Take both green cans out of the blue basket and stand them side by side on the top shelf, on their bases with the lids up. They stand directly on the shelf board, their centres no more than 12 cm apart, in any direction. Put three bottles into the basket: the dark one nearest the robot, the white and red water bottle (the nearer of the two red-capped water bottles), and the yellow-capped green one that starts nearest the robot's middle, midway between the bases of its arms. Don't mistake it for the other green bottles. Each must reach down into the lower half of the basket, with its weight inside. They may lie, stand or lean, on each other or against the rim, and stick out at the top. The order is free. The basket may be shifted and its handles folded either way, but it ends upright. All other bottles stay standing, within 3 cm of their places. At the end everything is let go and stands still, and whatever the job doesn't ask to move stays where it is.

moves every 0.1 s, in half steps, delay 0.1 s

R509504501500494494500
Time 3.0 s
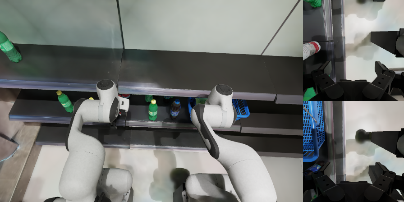C558 R578739361499600499498499400085e575655243 L455739365499600499496499400085e451655247

R518508504500488489500
R530514506499480481492
R537518508500474477492
R540518509499472475488
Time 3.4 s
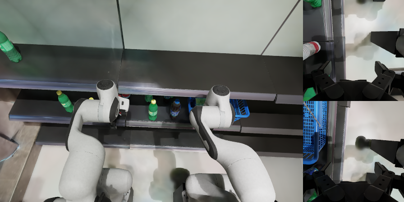C558 R582741362508600500509499400080e575655244 L455739365499600499496499400085e451655247

R541518508499472475494
R544518509499472475490
R543518512499470475494
R541518513500470477489
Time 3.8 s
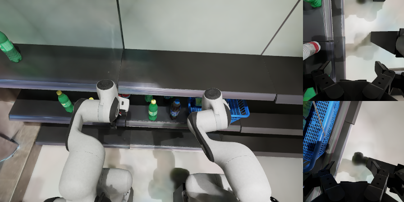C558 R590744363526596503530495405067e574654245 L455739365499600499496499400085e451655247

R541518513500470477493
R541518513501470474489
R541520513501470474494
R539520513502470476489
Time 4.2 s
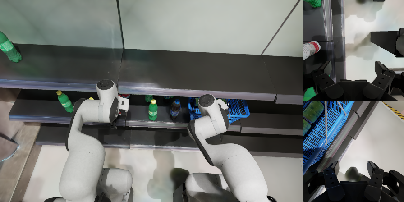C558 R598747366542590511549487414054e572654245 L455739365499600499496499400085e451655247

R541520513501470478494
R540518515501468478488
R538518516501468478493
R537518518501468478488
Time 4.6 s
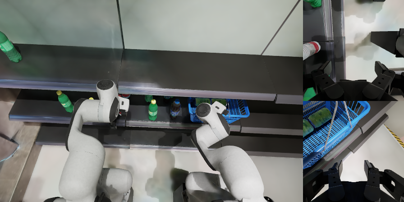C558 R606751369552583522565478427041e570654246 L455739365499600499496499400085e451655247

R537518520501466480493
R536518523502466482487
R536518523500466483492e498486535
R530516523501464485485e505484543
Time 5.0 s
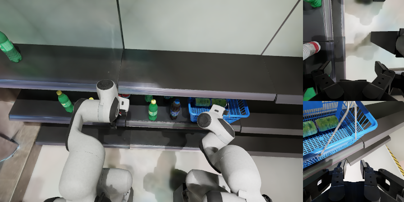C558 R613754373556575536577468445026e567652251 L455739365499600499496499400085e451655247

R522514526502468489491
R517508517502480493493
R512506515500484494492
R506502517500482496492
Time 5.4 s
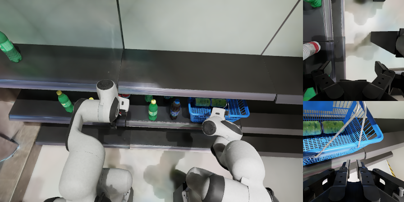C558 R617757377554570547584462461013e567650258 L455739365499600499496499400085e451655247

R512506515501484497494
R513508512499488498500
R509506512500488496494
R508506510500488496494
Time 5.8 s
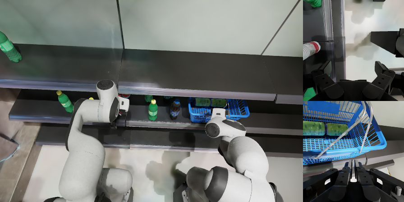C558 R618758379550569552586459471005e570649263 L455739365499600499496499400085e451655247

R512506509499488498500
R507504508500492500500
R503502503
hold
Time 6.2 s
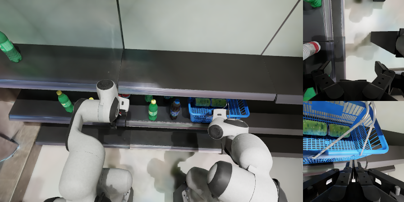C558 R620758381548568555588458477001e572648266 L455739365499600499496499400085e451655247

hold
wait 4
R501500508503496501499
R502502516504492500499
R508508529505486502499
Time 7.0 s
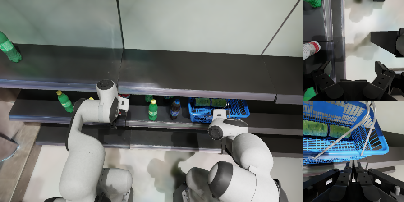C558 R620758381547567557588458478001e574648266 L455739365499600499496499400085e451655247

R512514534506484504499
R511514541508484505499
R508512544510484503499
R490508542508486504499
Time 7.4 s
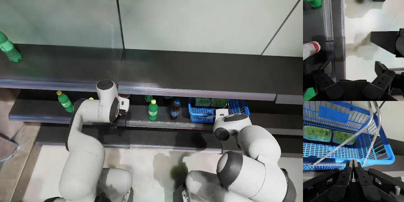C558 R622760388539565565591461485001e581647274 L455739365499600499496499400085e451655247

R484506538508488505499
R455500523508488510499
R438498510507488514499
R433498503506490515499
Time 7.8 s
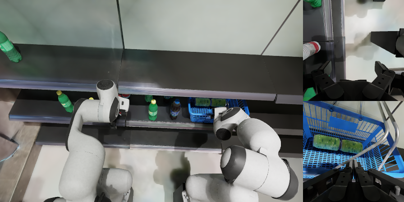C558 R616761394530563572594466491001e585647278 L455739365499600499496499400085e451655247

R433498503506492517499e530504478
R433500503504494518499e538506482
R430500502504494518499
R432498501502494518499
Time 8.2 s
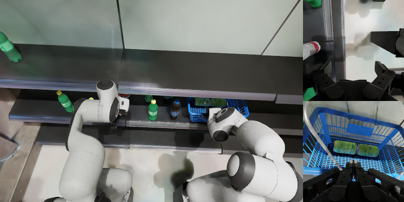C558 R601761395518563576598478495001e590648275 L455739365499600499496499400085e451655247

R430500502503494520499
R431500504503494520499e541510496
R452500503502498516499e549512493
R471502498501502515499
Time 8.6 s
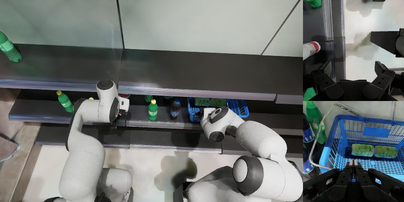C558 R587761396506563578600492499001e595649274 L455739365499600499496499400085e451655247

R506500498500504513499
R522498501500506513499
R555500499500508511499
R565498497500510511499e562526477
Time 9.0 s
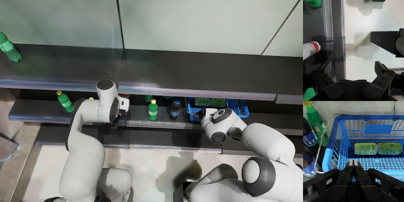C558 R588761396503563578600502495001e602651272 L455739365499600499496499400085e451655247

R571500497500510511499e569530473
R569500496502508510499
R571498497503508508499
R567498503503506508499
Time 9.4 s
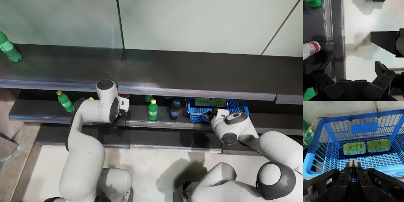C558 R603761395504562578599509487001e614657267 L455739365499600499496499400085e451655247

R566500501503506508499e560542472
R570500500505506509499e570554459
R571500495507504508499
R571498497508504505499
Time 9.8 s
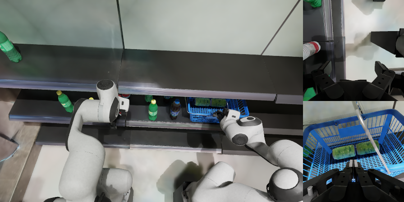C558 R617761394505560580597516482001e623664262 L455739365499600499496499400085e451655247

R569494502506504504499
R567496503506504504499
R572498499508502504499e546562464
R574498498510502503499e551572458
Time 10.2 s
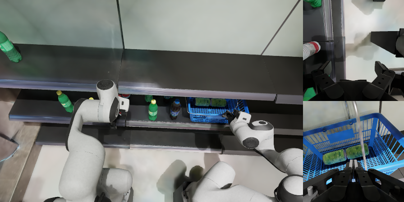C558 R631761394506557582596520480001e631672257 L455739365499600499496499400085e451655247

R571500497508502505499
R565500497506504504499
R553492504504502500499
R538494505504500500499e519534487
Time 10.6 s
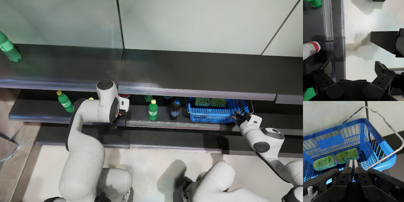C558 R645761393506553585595524479001e638683251 L455739365499600499496499400085e451655247

R526500501e517538481
R526500495505500502499
R522498496
R523490500504502500499
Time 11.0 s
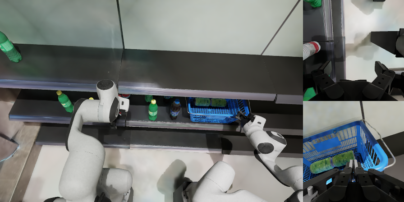C558 R650762394505550586594526479001e641689248 L455739365499600499496499400085e451655247

R520494501
R517498500
R517498500503500501499
R520494501e507520491
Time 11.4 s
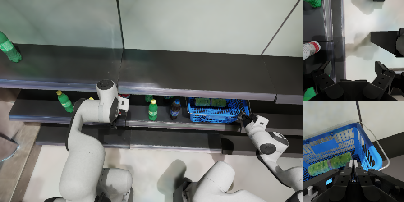C558 R653762394506549587594526479001e642691248 L455739365499600499496499400085e451655247

R515496501e507520489
R508498497
R503496497
R504492499
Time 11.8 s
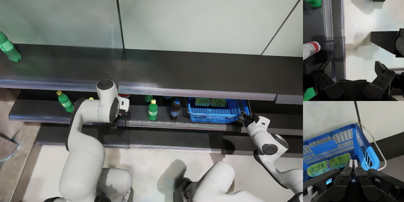C558 R655762394505549587594527479001e643694247 L455739365499600499496499400085e451655247

R504494499
R506496498
R504496499
R502496499
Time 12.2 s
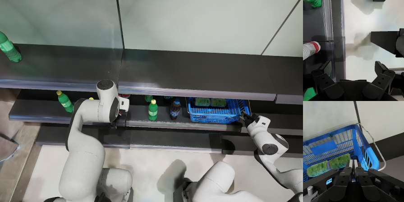C558 R655761394506549587594527479001e643694247 L455739365499600499496499400085e451655247

hold
hold
hold
hold
R489496528503506508514
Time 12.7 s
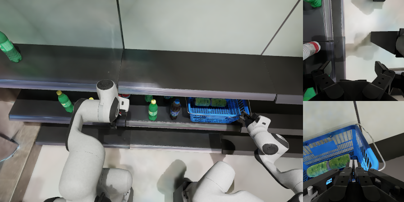C558 R655761394506549587594527479001e643694247 L455739365499600499496499400085e451655247

R480492554506512515500
R475492565507510514500
R479502563506510515508
R486504561504514516500
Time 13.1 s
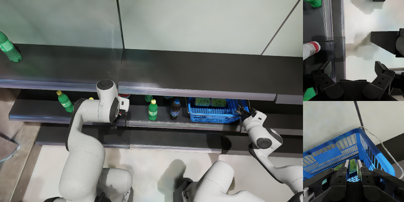C558 R651760403507546588589536474015e647701250 L455739365499600499496499400085e451655247

R480504567502514516500
R476510573499514515514
R485514569497516516514
R486514567495518517511
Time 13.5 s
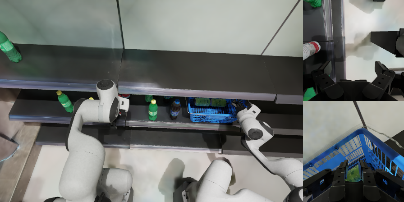C558 R647761416511547588581547465026e652709257 L455739365499600499496499400085e451655247

R482524562493518515513
R483532559491520516510e517540558
R484546550489522517521e514540557
R484554544489524517515
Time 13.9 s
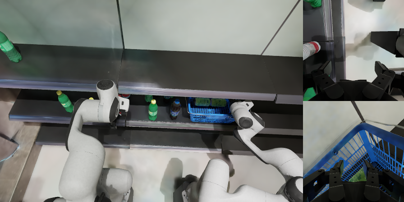C558 R644767428517553583569554451042e656715269 L455739365499600499496499400085e451655247

R484562531487526517521
R486554524488524515516
R490540514491516510508e499492539
R494532507492512507509e498482530
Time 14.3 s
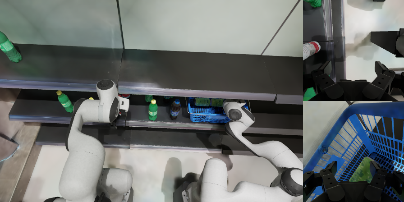C558 R641778434524562574553556436065e657720279 L455739365499600499496499400085e451655247

R494530502490512508509
R491532503490512508507
R490530508492510507500
R498518505496506506500
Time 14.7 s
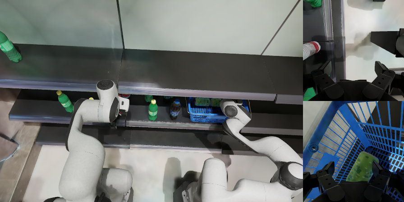C558 R639784434527568568544554429074e657718283 L455739365499600499496499400085e451655247

R496514501495504504506e499490513
R496514500495506504506e497486514
R494518500493508505500
R494518502493506505500
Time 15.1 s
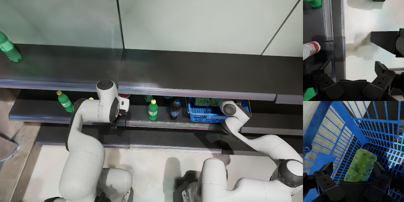C558 R639786434527571565539554425080e657717286 L455739365499600499496499400085e451655247

R496518501493506505500
R498512501
R497506503
R497504503
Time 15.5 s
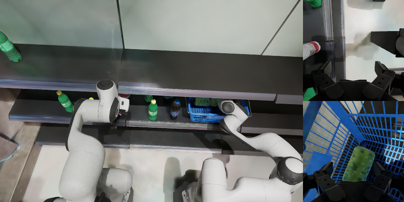C558 R638789435528574562535552422080e656717288 L455739365499600499496499400085e451655247

R500504500
R498504501
R498504501
hold
hold
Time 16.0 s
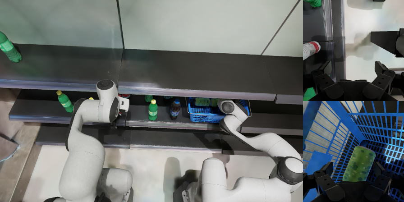C558 R638789435528574562535552422080e656717288 L455739365499600499496499400085e451655247

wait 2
R499510498495506504500
R497520497492510507500
R493532498485516512500
R490536497480520516500
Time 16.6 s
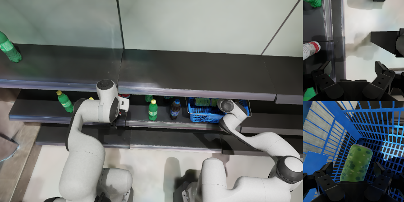C558 R638792434528577557529550418080e656718290 L455739365499600499496499400085e451655247

R492536501476522517500
R491528505476520517500
R493524511476518517500e487496552
R495520515478516516500e485496552
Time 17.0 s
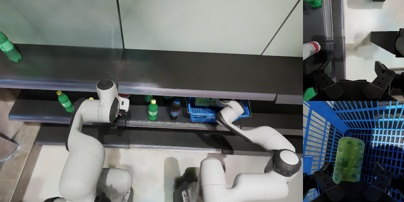C558 R636799434525589539510538408080e655719299 L455739365499600499496499400085e451655247

R499514520482512515500
R501514519483508513500
R502518516489506510500
R503520514492506507500
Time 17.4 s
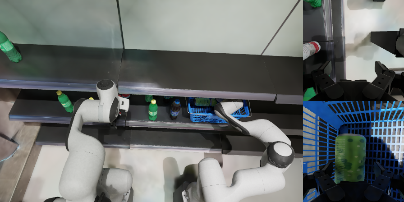C558 R635803437518595526499526404080e652720307 L455739365499600499496499400085e451655247

R501514508495502504500e492492518
R503506503e492482514
R503498503500500500460
R502498499500500500460
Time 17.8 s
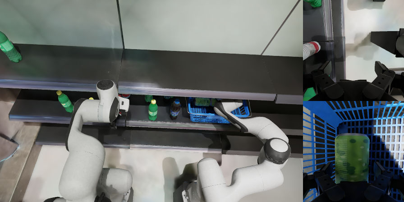C558 R636806439516596522498523403078e651720311 L455739365499600499496499400085e451655247

R500502500500500500460
R501500502500500500460
R501500502500502500460
R501500502500502500460
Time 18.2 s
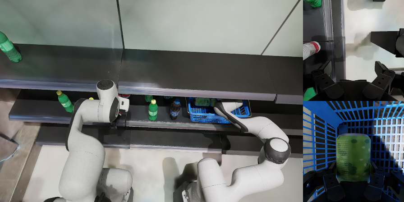C558 R636806439516596522498523403059e650719311 L455739365499600499496499400085e451655247

R500502500500500500460
R502502499e497488503
R505494496506502498490e501482491
R507488491509504497490
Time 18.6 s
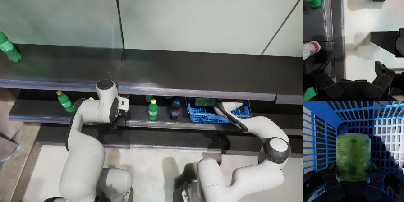C558 R636806439516596523497523403059e651719311 L455739365499600499496499400085e451655247

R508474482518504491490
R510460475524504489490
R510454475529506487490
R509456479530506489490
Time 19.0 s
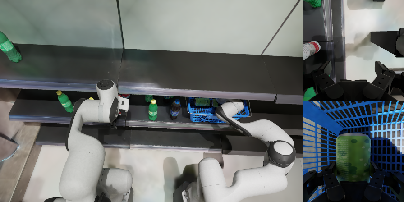C558 R638802436523591534496536407059e652715304 L455739365499600499496499400085e451655247

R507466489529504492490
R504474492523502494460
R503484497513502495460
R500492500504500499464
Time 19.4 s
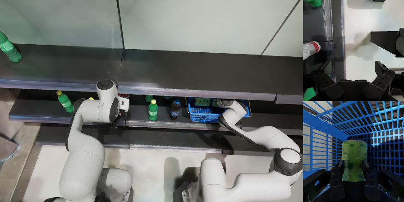C558 R640796434529583548496552414031e654712296 L455739365499600499496499400085e451655247

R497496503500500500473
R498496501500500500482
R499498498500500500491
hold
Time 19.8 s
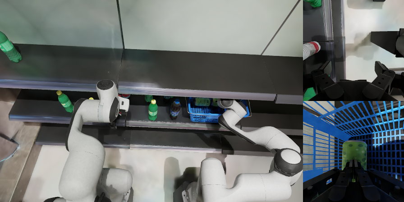C558 R639795434529582549496553415001e654712295 L455739365499600499496499400085e451655247

hold
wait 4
R500500500500500500540
R500500500500500500540
R500500500500500500540
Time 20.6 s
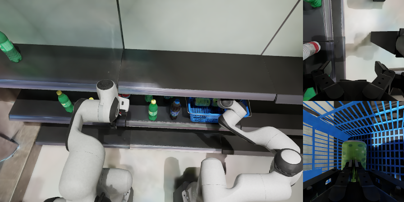C558 R639795434529582549496552415008e654712295 L455739365499600499496499400085e451655247

R501498502502500499540
R501498502502500499540
R501498502500500500540
R500500500500500500540
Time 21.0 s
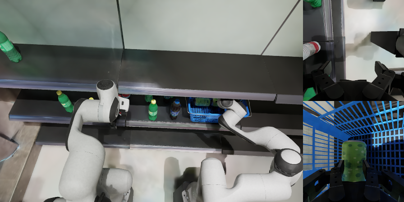C558 R639795434529582549496553415041e654712295 L455739365499600499496499400085e451655247

R500498500500500500536
R501498502500500500528
R500500500500500500520
R500500500500500500512
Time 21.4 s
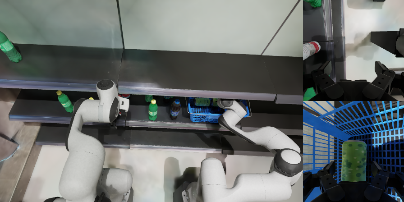C558 R639795434529582549496553415074e654712295 L455739365499600499496499400085e451655247

hold
hold
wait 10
R496512495491500499500
R492522490483500500500
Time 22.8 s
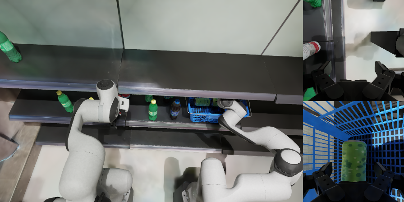C558 R639795433529582549496552415082e654712296 L455739365499600499496499400085e451655247

R489528500474502503500
R492524514472502506500
R499520526473500508500
R500518530476498511500
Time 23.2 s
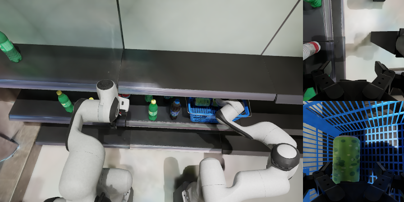C558 R637800434527590534494536407082e652712302 L455739365499600499496499400085e451655247

R506518523483498513500
R509514518489498510500
R506518511494500507500
R505522509495500504500
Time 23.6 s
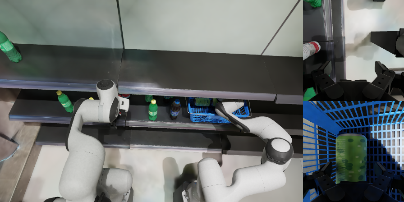C558 R638803438520595524493526404082e651715310 L455739365499600499496499400085e451655247

R501516508496500501460
R501506504498500501460
R501498502500500500460
R502498499500500500460
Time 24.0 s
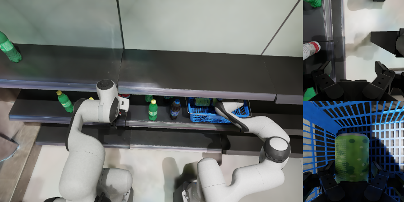C558 R638806439518596523493524403066e650717311 L455739365499600499496499400085e451655247

R502500499500500500460
R502502499500500500460
R502502499500500500460
R502502499500500500460
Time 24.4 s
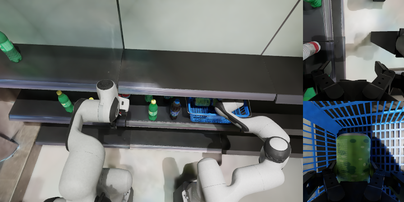C558 R639806439518596523493524403059e650717311 L455739365499600499496499400085e451655247

R505496496503502497490
R506488493507502495490
R508474486516504490490
R505462483521504488490
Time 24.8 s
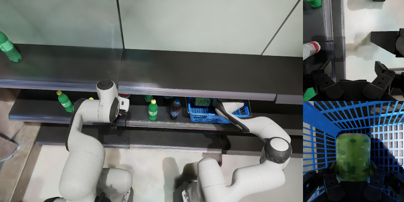C558 R640805438521595525493527404059e651716309 L455739365499600499496499400085e451655247

R504456482527504486490
R501456485527504486490
R501462491526502488490
R499466496524502489490
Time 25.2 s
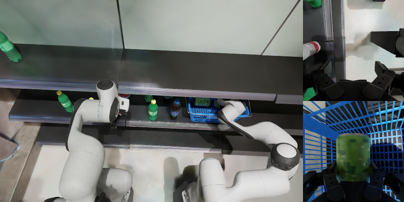C558 R641798434530587540493543410059e653711301 L455739365499600499496499400085e451655247

R499478503515500494490
R499488503506500498490
R498492505
R498492507
